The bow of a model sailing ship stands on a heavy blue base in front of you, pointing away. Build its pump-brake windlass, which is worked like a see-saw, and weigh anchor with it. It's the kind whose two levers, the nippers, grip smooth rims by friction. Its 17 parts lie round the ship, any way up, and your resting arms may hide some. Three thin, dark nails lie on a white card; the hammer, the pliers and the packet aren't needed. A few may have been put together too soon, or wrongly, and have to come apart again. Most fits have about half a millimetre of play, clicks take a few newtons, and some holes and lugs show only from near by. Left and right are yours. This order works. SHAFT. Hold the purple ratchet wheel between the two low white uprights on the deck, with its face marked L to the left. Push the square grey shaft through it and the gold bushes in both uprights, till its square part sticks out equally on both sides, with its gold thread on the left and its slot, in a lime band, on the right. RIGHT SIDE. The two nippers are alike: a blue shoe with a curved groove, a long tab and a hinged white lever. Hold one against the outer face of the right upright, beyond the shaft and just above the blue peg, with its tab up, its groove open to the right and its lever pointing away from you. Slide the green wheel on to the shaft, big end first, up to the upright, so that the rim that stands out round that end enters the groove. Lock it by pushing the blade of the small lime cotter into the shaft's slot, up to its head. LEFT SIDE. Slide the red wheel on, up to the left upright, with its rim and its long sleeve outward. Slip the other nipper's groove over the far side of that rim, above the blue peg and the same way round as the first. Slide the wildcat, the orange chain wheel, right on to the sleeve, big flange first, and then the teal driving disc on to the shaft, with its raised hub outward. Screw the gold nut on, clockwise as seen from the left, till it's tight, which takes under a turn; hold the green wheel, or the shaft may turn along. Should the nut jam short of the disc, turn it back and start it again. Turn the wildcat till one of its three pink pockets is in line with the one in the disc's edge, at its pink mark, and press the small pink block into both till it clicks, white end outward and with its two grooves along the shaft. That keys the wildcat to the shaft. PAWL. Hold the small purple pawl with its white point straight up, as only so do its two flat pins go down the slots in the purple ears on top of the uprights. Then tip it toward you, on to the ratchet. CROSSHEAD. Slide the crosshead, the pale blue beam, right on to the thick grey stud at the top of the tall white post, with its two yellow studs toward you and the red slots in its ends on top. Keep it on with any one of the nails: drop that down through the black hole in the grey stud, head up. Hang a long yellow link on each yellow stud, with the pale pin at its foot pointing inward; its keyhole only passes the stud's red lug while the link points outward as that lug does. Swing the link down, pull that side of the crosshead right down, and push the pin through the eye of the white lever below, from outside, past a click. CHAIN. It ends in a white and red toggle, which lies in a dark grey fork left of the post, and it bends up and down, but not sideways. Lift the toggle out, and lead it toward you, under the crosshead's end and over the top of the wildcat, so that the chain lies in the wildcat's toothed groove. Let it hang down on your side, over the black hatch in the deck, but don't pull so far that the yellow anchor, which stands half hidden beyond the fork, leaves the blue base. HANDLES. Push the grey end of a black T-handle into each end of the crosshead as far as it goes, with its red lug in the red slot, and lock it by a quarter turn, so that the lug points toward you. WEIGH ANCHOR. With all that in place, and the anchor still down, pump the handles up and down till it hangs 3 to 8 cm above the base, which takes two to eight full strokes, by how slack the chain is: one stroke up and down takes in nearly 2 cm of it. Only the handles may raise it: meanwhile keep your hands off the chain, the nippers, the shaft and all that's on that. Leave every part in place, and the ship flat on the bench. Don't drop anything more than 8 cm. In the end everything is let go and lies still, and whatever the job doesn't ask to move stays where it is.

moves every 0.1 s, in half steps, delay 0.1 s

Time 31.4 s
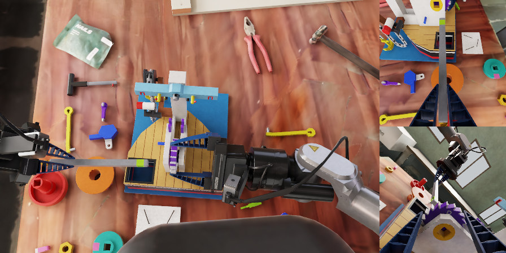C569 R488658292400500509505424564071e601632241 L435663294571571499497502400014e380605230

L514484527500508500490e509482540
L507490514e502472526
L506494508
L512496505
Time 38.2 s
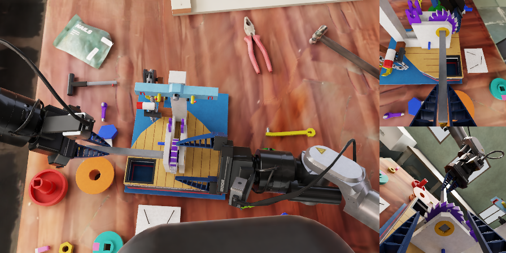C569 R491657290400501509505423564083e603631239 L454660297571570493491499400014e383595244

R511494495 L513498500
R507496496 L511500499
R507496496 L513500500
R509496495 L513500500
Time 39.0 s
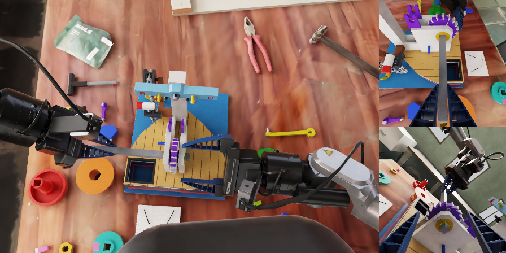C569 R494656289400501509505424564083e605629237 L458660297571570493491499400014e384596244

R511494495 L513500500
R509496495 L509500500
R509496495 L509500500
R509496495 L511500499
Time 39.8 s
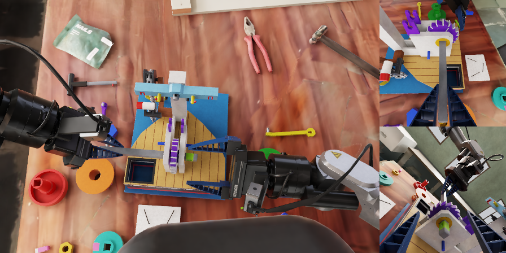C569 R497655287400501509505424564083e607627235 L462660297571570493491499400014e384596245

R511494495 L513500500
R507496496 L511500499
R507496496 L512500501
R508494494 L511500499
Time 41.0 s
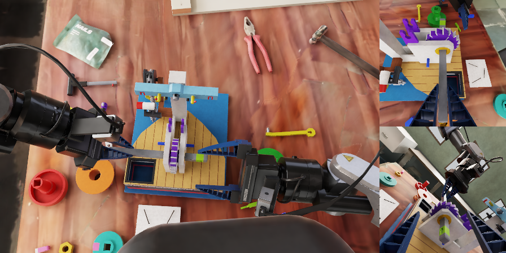C569 R502654285400501509505424564083e610624233 L467660296571570493491499400014e386597247

L513500500
L509500500
L509500500
L511500499
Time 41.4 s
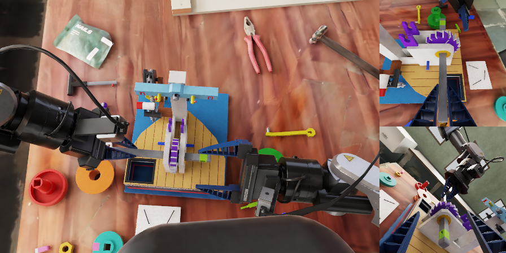C569 R502654285400501509505424564083e610624232 L469660296571570493491499400014e386597248

L513500500
L509500500
L509500500
L512500501
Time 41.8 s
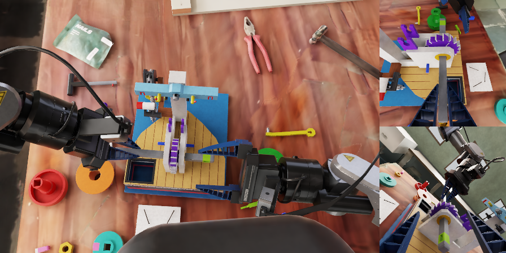C569 R502653285400500509505424564083e610624232 L471660296571570493491499400014e387597248

L513500500
L511500499
L509500500
L511500499
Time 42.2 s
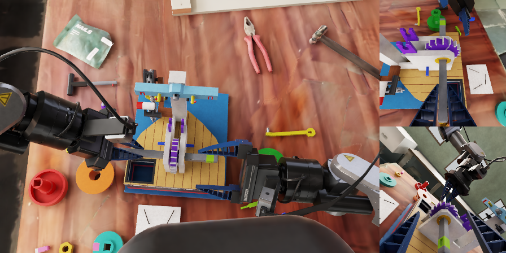C569 R502653285400500509505424564083e610624232 L473660296571570493491499400014e387598249

L513500500
L511500499
L509500500
L511500499
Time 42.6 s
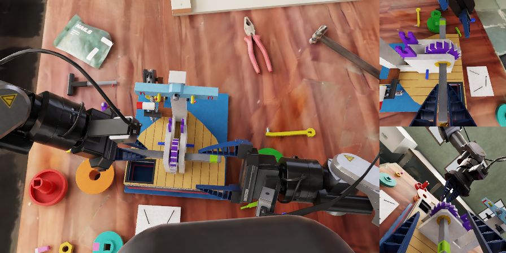C569 R502653285400500509505424564083e610624232 L475660296571570493491499400014e388598250

L513500500
L511500499
L511500499
L511500499
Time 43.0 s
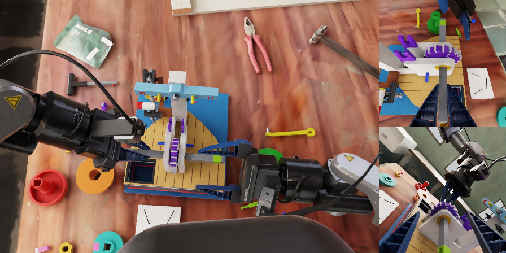C569 R502653285400500509505424564083e610624232 L477660295571570493491499400014e388598251

L513500500
L509500500
L509500500
L511500499
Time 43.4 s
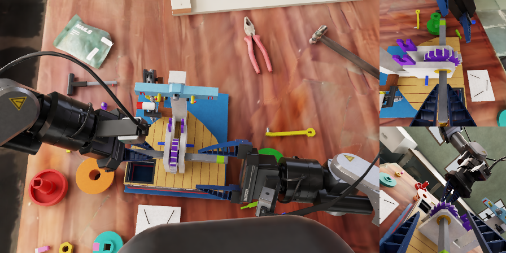C569 R502653285400500509505424564083e610624232 L478660295571570493491499400014e389598251

L513502500
L511502499
L511500499
L511500499
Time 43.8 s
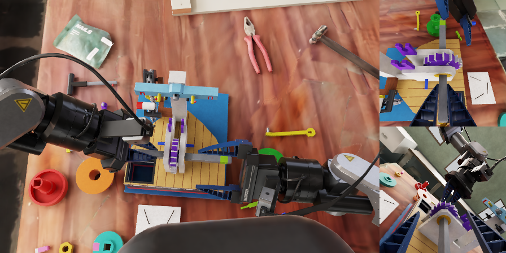C569 R502653285400500509505424564083e610624232 L480660295571570493491499400014e389599252

L513502500e506514504
L509502500e504512503
L504502500
hold
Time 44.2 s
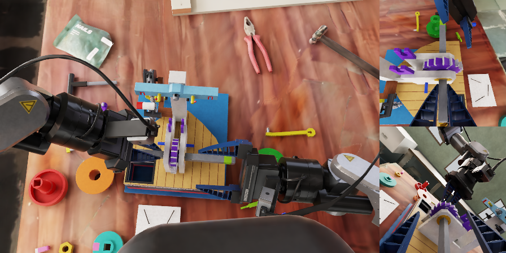C569 R502653285400500509505424564083e610624232 L482660295571570493491499400014e390600253

hold
hold
R513504500512496492518
R524508499521492485518
R538512503533486477510
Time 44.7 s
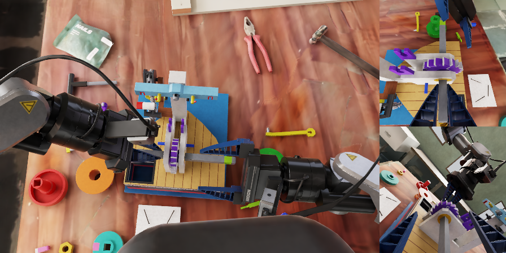C569 R504654285400504507501420560095e611622233 L482660295571570493491499400014e390600253

R546514501538482474500
R557516507546480468500
R563518509553476464500
R567516513559472461500
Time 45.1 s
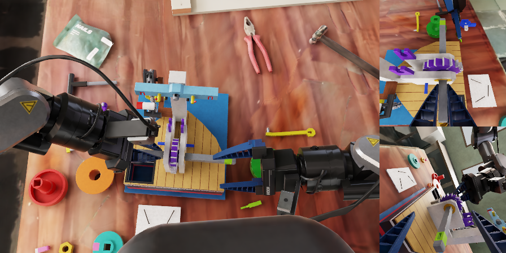C569 R514658284403524497476408532100e615612236 L482660295571570493491499400014e390600253

R566514516561472460500
R566512520561470460500e512450501
R566510520561468460500e510454497
R564512524559468461500
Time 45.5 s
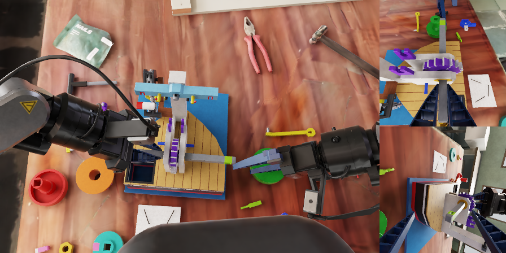C569 R528661287416553494448416483100e618600238 L482660295571570493491499400014e390600253

R563520522558466459500
R557522525557464462500
R556522526555464463500
R549526522550468466500
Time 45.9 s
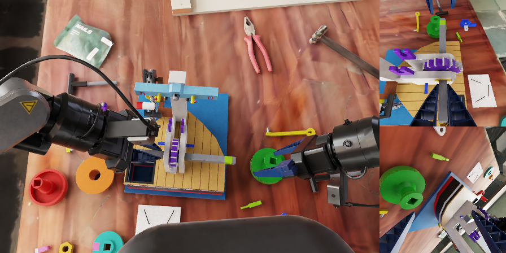C569 R541666292435576502439450438100e619591237 L482660295571570493491499400014e390600253

R545532518543470469500
R535550507537472475500e503504487
R527564500532476479500
R512562492522480486500
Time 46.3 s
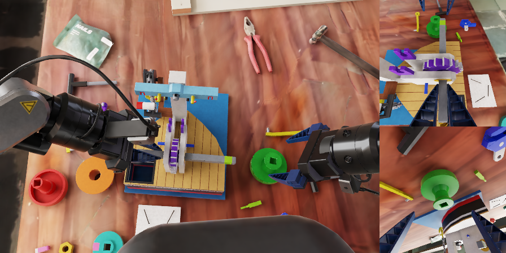C569 R550674296451586516449487415100e620588235 L482660295571570493491499400014e390600253

R504558489516484492500
R499532494507492496500
R499512494
hold
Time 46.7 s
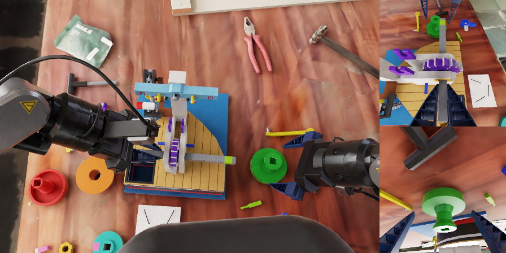C569 R551683294454587520457498410100e620592234 L482660295571570493491499400014e390600253

hold
R490510503502504499500
R484522504504506498500
R482514500
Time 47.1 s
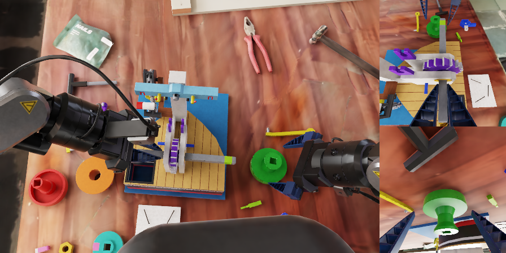C569 R551685295456587522455499411100e620594234 L482660295571570493491499400014e390600253

R487512502
R489514505
R490512503
R493510504
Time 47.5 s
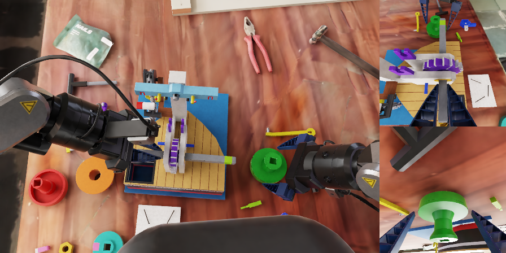C569 R548688295456587522454500411100e619598234 L482660295571570493491499400014e390600253

R494510505
R493510504
R493510504
R495510503
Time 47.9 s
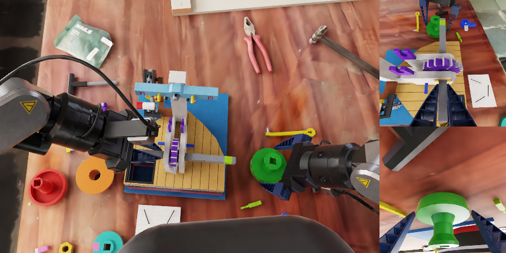C569 R547690296456587522455500411100e619601235 L482660295571570493491499400014e390600253

R496510505
R496508505
R496504502
hold
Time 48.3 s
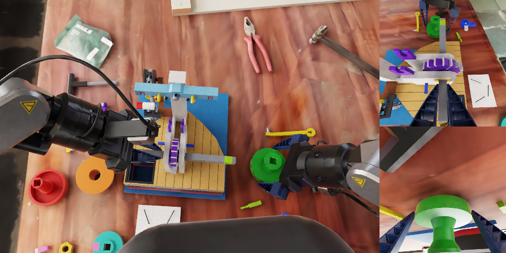C569 R546691296456587522454500411100e618603235 L482660295571570493491499400014e390600253

R500500500500500500474
R500500500500500500474
R500500500500500500485
R500500500500500500485
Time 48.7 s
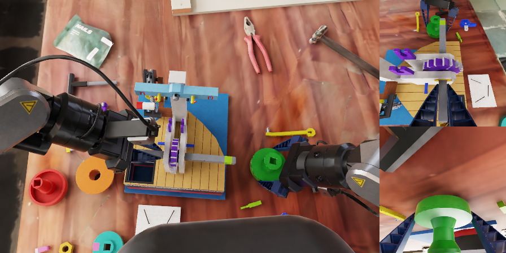C569 R546691296456587522454500411090e618602236 L482660295571570493491499400014e390600253

R500500500500500500485
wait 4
R500478500
R500454500
R497444504490512503490
R496446500479522504490
R491460500469532505490
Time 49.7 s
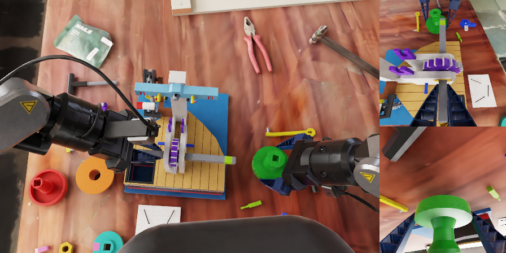C569 R546684295456588519449493415090e619598236 L482660295571570493491499400014e390600253

R487474502461540507490
R484480504455546509490
R485480501453550508490
R485480501451552509490
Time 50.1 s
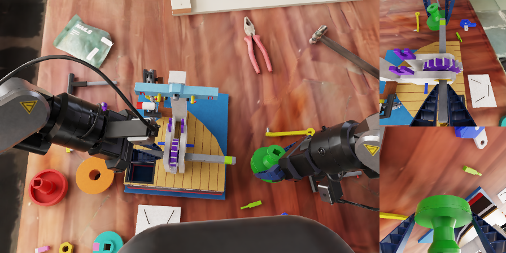C569 R544678294455589503423463447090e617600242 L482660295571570493491499400014e390600253

R484478499451552509490
R484480499451552509490
R484480499451550509490e487522518
R486482498449550510490e488520515
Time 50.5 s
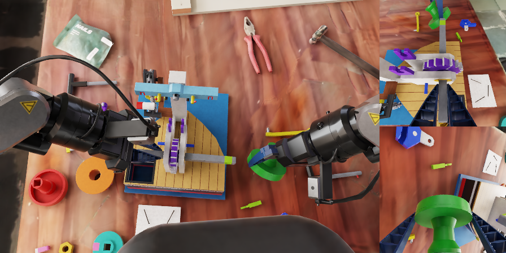C569 R541675293449585490415448491090e615602246 L482660295571570493491499400014e390600253

R484480499449552510490
R486480498448552508490
R486480498450550507490
R486482498451552509490
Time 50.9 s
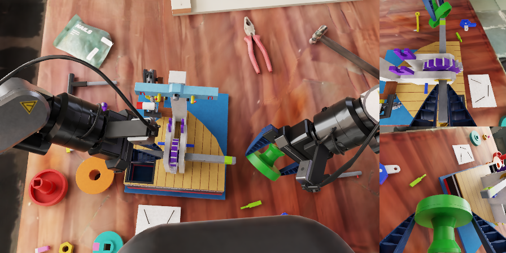C569 R538671292438576480425450544090e613605248 L482660295571570493491499400014e390600253

R485482497449552510490
R488484495448552508490
R489484496448552508490
R491486496450550507490
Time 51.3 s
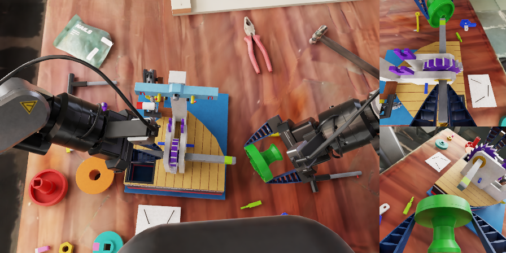C569 R534666291425563480454471584090e614605246 L482660295571570493491499400014e390600253

R491488496452548507490
R490488494456544507490
R492488493459540507490
R493490495465536506490
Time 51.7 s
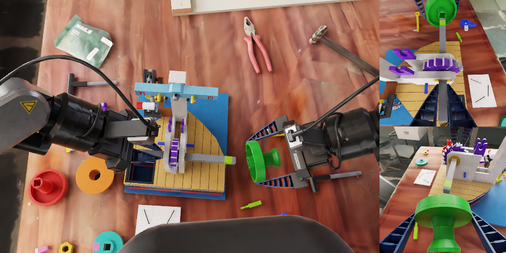C569 R532663291416553488487502599090e616603242 L482660295571570493491499400014e390600253

R494492496471532504490
R480492497479520504490
R468494498486512503490
R478496500492506502490
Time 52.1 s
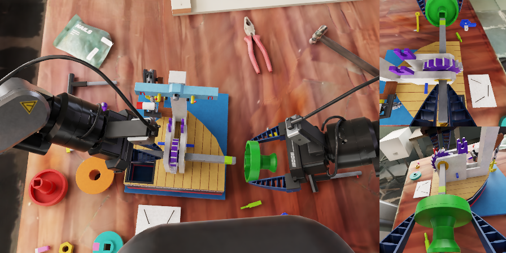C569 R528662290413549495508523597090e617601239 L482660295571570493491499400014e390600253

R491498500
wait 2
R496498502
R495498503
R492498502503500501490
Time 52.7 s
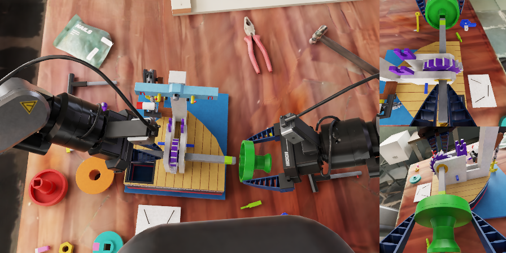C569 R527662290413549495508524597090e617601240 L482660295571570493491499400014e390600253

R492498502
R494500501
R494500501
R494500501
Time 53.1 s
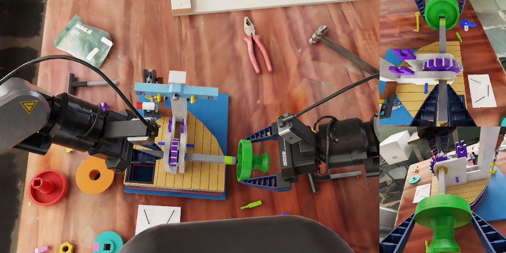C569 R526661291413548496508523597090e617602240 L482660295571570493491499400014e390600253

R493500499
R494500501
R494498501
R490498503
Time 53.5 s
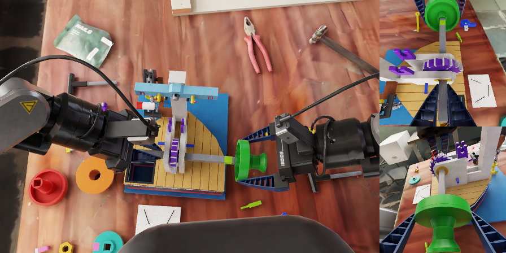C569 R524661291413548496508523597090e617602241 L482660295571570493491499400014e390600253

R487498502
R490498503
R496498502
R496498502
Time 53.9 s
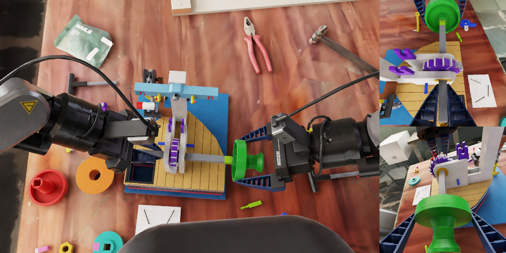C569 R523661291413548496508523597090e616603241 L482660295571570493491499400014e390600253

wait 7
R496498502
R492500502
R489500501
R489500501
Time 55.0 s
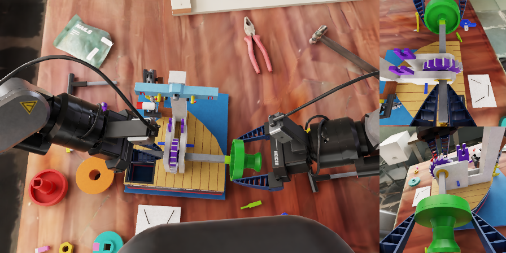C569 R521661291412548496508523597090e616603242 L482660295571570493491499400014e390600253

R489500501
R489502501
R489502501
R489500501
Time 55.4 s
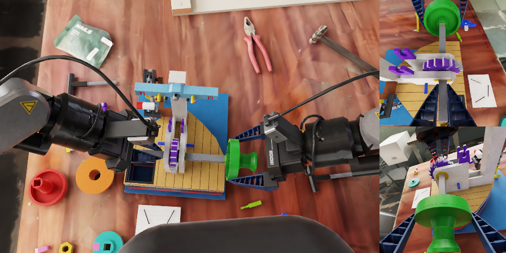C569 R519661291412548496508523597090e615604243 L482660295571570493491499400014e390600253

R489500501
R489500501
R487500502
R487500502
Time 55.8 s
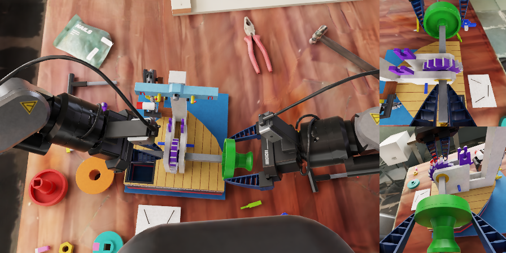C569 R517661291413548496508523597090e615605244 L482660295571570493491499400014e390600253

R487500502
R489500501
R489500501
R487500502
